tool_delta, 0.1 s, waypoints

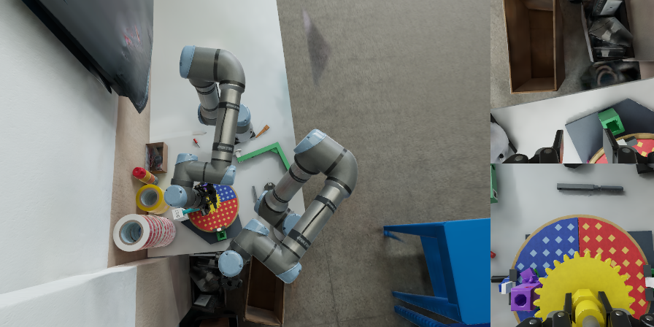R -167 1192 150, 24 97 7, 28 0 -96, 28. L -48 1158 -85, -1 100 0, -99 -1 10, 41. Camera 1429, 0 96 26, 100 0 0

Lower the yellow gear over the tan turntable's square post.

R500502507499499500472 L500500500500500502500
